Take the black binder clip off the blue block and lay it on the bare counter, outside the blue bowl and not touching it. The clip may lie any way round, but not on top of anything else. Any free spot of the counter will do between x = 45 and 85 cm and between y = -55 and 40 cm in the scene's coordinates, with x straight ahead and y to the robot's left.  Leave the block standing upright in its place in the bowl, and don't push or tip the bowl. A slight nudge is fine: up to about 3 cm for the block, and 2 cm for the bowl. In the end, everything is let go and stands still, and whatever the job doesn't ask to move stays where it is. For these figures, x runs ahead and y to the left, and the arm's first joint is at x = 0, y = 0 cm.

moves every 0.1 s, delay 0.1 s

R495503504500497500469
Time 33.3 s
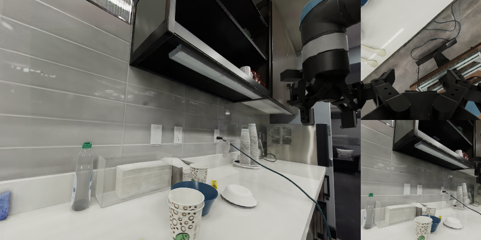C495 R583497326500600496600500502085

R490505508500495500469
R477512519500491500469
R465518529501488500490
R451526541501484500482
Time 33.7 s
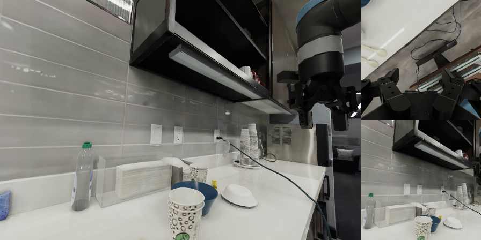C495 R581498328500600496600500506065

R441531549501482500500
R433535555501480500500
R429537558501478500500
R427539559501477500500
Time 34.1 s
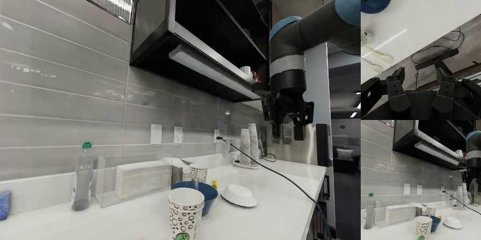C495 R568504339500600497598500520054

R426540560501476500500
R425540560501476500500
R425540561501476500500
R426543560501477500500
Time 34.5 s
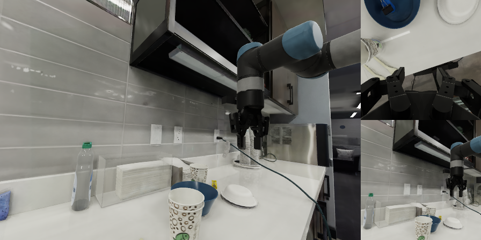C495 R550513354500600498592500538054

R428547559501477500500
R434551553501479500500
R440554548501480500500
R451552539501483500500
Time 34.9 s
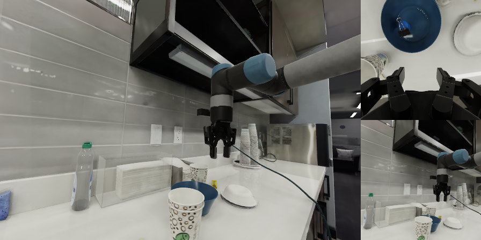C495 R533524368500600499584500555054

R460549532501485500500
R471541523500489500500
R479533516500493500500
R487523510500496500500
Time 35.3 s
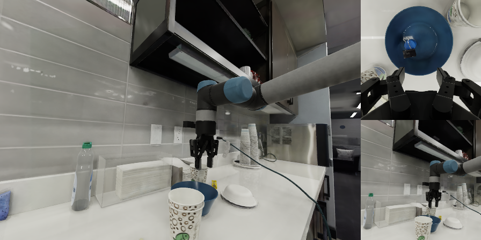C495 R523535376500600500576500565054

R492514506
R496509503
R498505501
R498504500
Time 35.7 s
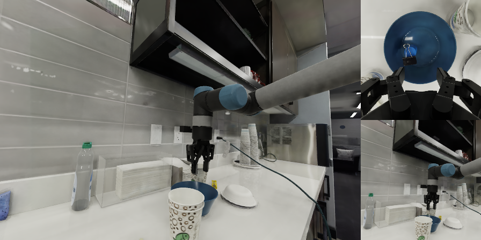C495 R520539378500600501574500567054

R499503499
R499502499
hold
hold
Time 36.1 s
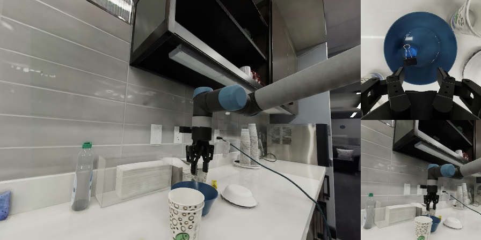C495 R520539378500600500574500567054

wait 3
R498505498500497500500
R496510496500494500500
R491521492500490500500
R487530488500487500500
R487536488500487500500
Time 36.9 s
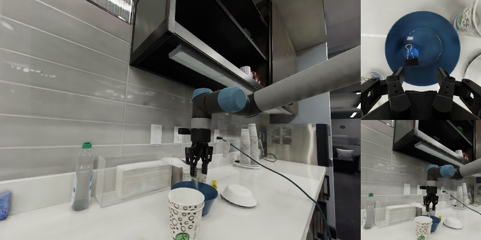C495 R519542377500600500571500570054

R488539489500487500500
R492536492500490500500
R495533494500493500500
R497526496500496500500
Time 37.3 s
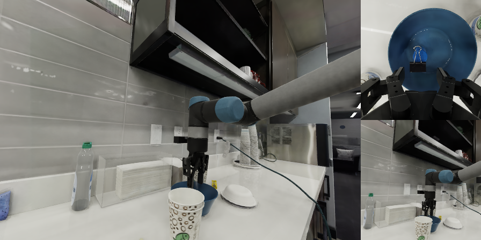C495 R516550375500600500564500577054

R499520498
R499513499
R500508499
R500505500
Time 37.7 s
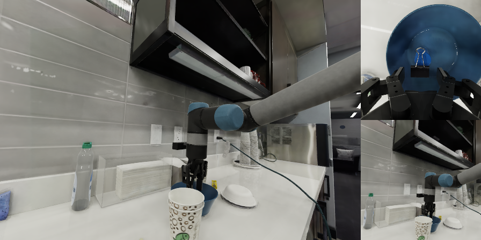C495 R515555374500600500562500579054

R500503500
R500502500
hold
hold
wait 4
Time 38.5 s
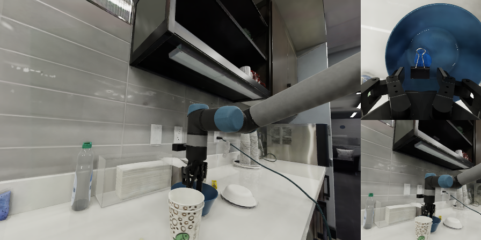C495 R515556374500600500562500579054

R500500500500500500460
R500499500500500500460
R500499500500500500460
hold
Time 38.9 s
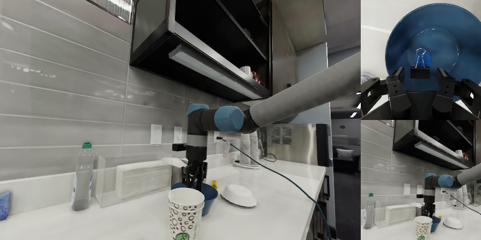C495 R515556374500600500562500579047

R500499500500500500460
R500499500500500500470
R500495500500500500470
R500491500500500500470
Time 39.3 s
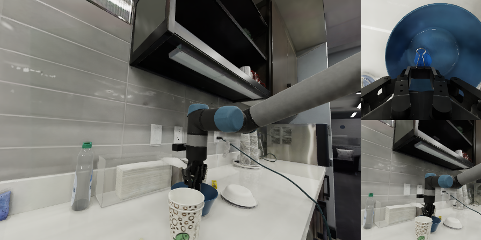C495 R515556374500600500562500579030

R500480500
R500469500
R500466500
R500466500
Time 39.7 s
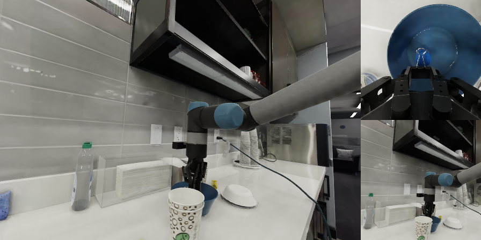C495 R515553374500600500562500579030

R500474500
R500481501
R500487501
R500491501
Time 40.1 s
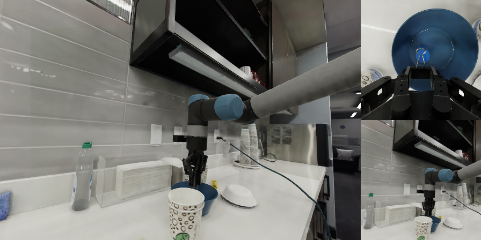C495 R515548374500600500562500579030

R500493501
R500494501
R500495501
R500497501
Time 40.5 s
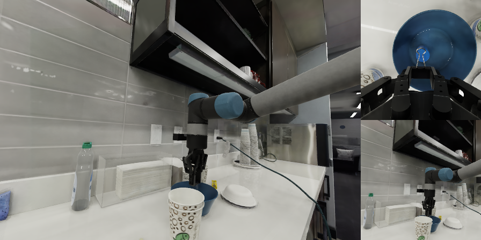C495 R515546374500600500561500579030

hold
hold
hold
hold
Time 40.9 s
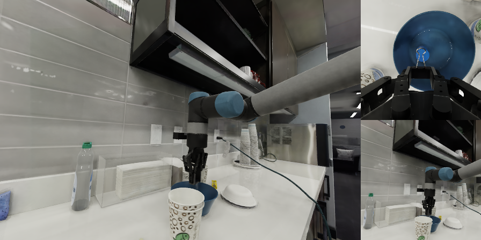C495 R515545374500600500561500579030

hold
R505501497
R511501493
R526501483
R540501474
R555503465
R567506457
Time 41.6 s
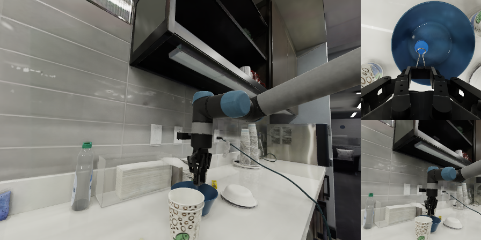C495 R521545371500600501562500579030

R569517456
R567528457
R555541464
R543551471
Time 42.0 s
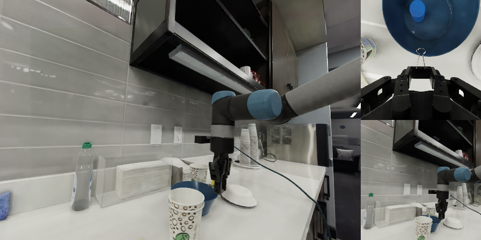C495 R536548361500600501562500579030

R529554480
R519554486
R511547492
R506542495
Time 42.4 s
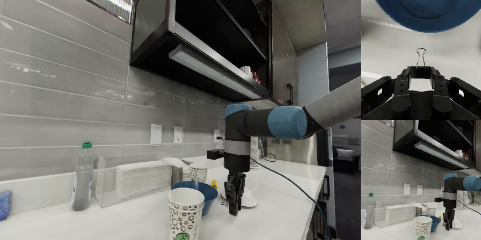C495 R545560356500600501562500579030

R504534497
R502527497
R502519498
R501513498
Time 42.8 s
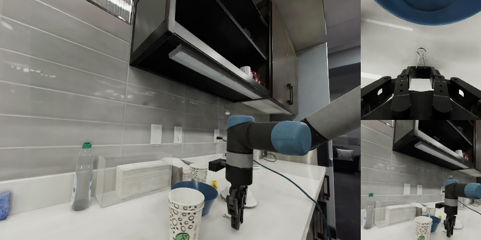C495 R546568356499600501562499579030

R501509498
R501507498
R501506498
R501505498
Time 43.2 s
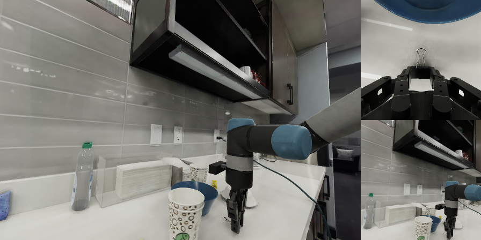C495 R546569356499600501562499579030

R501503498
hold
hold
hold
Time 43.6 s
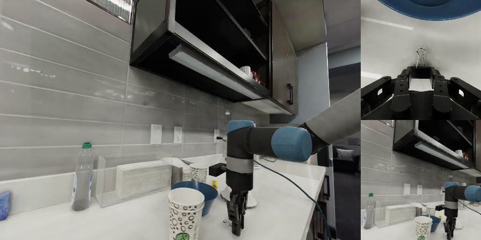C495 R546571355500600500562500579030

hold
R499499501500500500540
R499499501500500500540
R499499501500500500540
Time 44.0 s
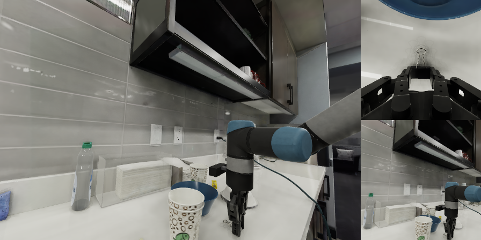C495 R546571355500600500562500579030

R499499501500500500540
R500494501500500500540
R500490500500500500534
R500477500500500500520
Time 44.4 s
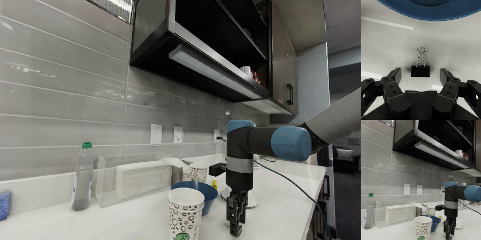C495 R546570355500600500562500579067

R500465500500500500515
R500449500500500500509
R500437500
R500434500
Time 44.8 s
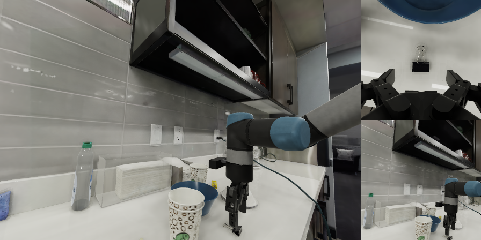C495 R546564355500600500562500579085

R500434500
R500446500
R500456500
R500471500
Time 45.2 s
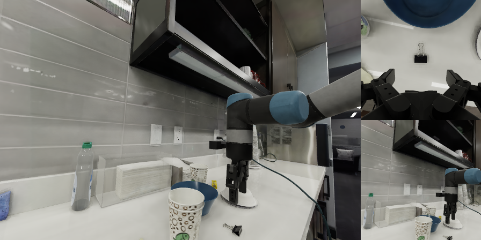C495 R546549355500600499562500579085

R500481500
R500489500
R500493500
R500496500
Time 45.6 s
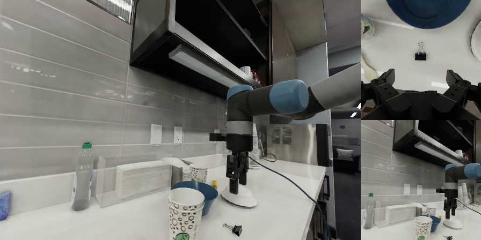C495 R546544355500600499562500579085

R500497500
R500497500
hold
hold
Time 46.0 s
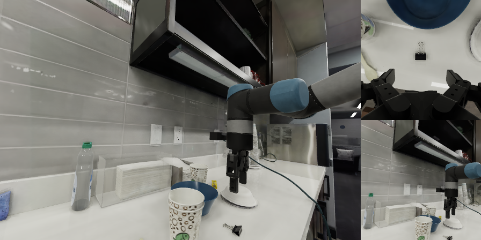C495 R546543355500600500562500579085

hold
hold
hold
hold
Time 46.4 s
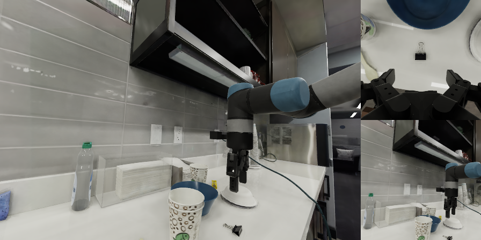C495 R546543355500600500562500579085

hold
hold
hold
hold
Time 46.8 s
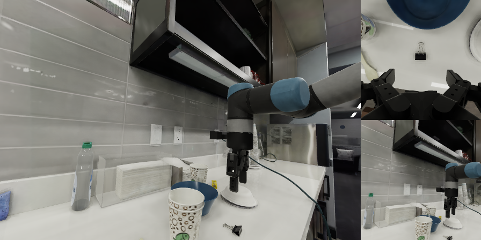C495 R546543355500600500562500579085

hold
hold
hold
hold
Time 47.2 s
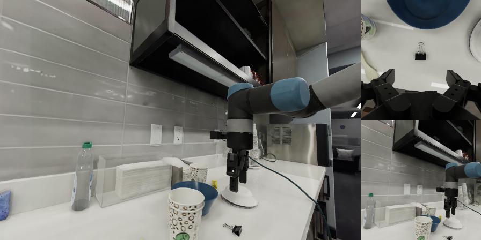C495 R546543355500600500562500579085

hold
hold
hold
hold
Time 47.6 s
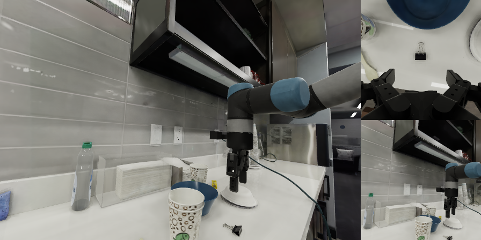C495 R546543355500600500562500579085

done
